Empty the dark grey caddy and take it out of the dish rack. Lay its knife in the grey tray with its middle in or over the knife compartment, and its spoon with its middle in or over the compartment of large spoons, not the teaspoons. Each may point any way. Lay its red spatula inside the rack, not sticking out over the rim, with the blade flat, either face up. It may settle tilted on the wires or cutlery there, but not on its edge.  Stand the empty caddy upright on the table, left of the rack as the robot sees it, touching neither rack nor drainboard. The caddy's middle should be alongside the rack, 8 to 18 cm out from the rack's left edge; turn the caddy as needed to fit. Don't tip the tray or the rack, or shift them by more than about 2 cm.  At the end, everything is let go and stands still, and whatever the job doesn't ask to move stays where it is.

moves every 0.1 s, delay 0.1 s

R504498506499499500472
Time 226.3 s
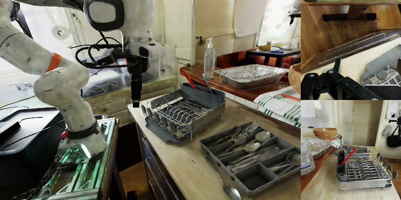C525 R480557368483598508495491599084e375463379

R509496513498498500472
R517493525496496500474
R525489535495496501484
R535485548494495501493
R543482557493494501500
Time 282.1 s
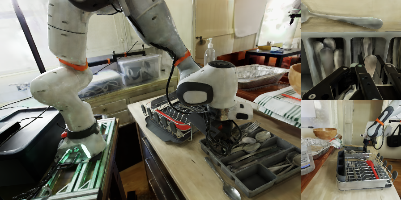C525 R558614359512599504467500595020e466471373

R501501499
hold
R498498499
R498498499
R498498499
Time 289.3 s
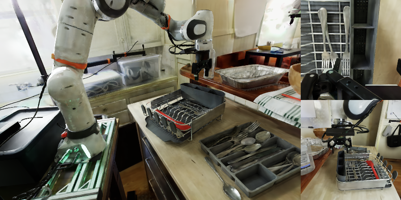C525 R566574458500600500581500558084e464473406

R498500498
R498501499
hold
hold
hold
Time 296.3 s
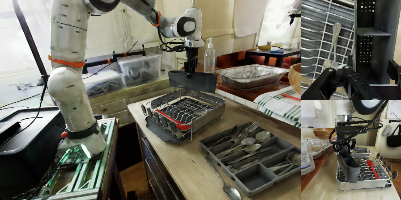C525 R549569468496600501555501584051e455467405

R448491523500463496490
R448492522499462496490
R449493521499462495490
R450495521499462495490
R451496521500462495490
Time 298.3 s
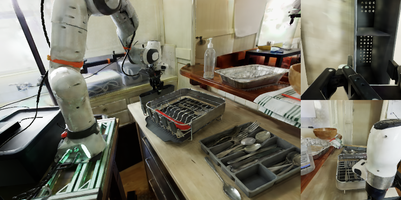C525 R499605494496600499443498582051e450468415

R504505504500499496490
R504501504500499496490
R503500504500500496490
R503500504500500496490
R504499504500500496490
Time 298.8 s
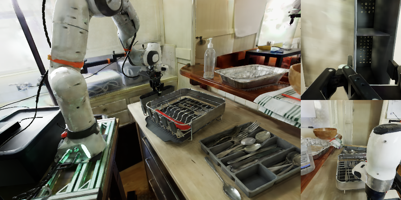C525 R500606494497600499442499582051e451469416

R503499504
R502499503
R502500502
hold
hold
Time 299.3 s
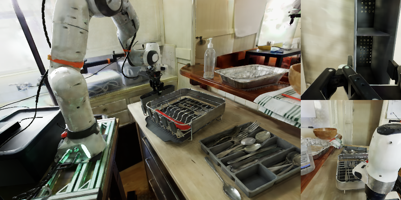C525 R500606495500600499442501582051e451469416

hold
hold
R500500499500500501534
R500500499500500501534
R500499499500500501534
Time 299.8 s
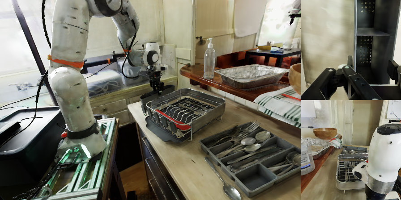C525 R500606495500600500442501582058e451469416

R500499499500500501526
R500493500500500501517
R500487499500500501509
R499475499
R498465497
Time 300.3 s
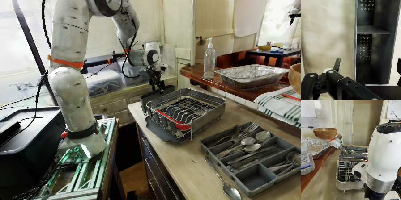C525 R501604496501600501442500582084e450468415

R495452495
R493443494499500503500
R491442494499499503500
R490445494499498504500
R489457493499498504500
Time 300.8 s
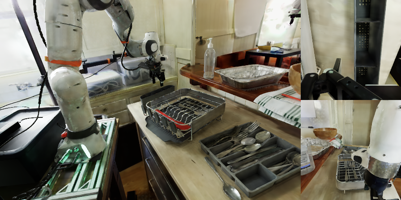C525 R503587497504600501444502583084e444463411

R489466494499498505500
R490480494499498505500
R490489495499498505500
R490495495499497505500
R490497495499497505500
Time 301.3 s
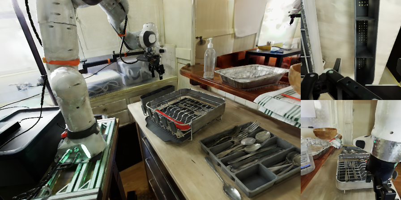C525 R503579496505600501444502583084e440460408

R490498496499497505500
R490498496499498505500
R492497496499498504500
R495496498500499503500
R498497499
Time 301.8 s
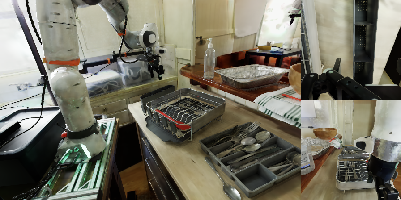C525 R500579495500600500442500582084e440460407

hold
hold
hold
hold
hold
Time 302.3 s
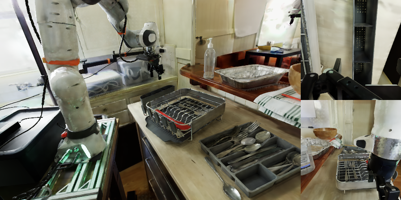C525 R500578495500600500442500581084e439460407

hold
hold
hold
hold
hold
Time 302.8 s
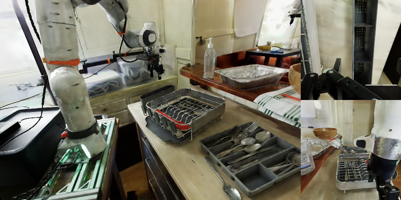C525 R500578495500600500442500581084e439460407

hold
hold
hold
hold
hold
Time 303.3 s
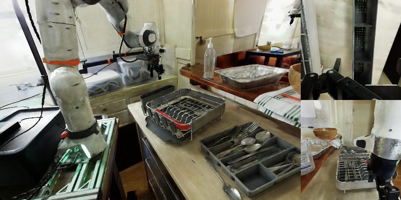C525 R500578495500600500442500581084e439460407

done
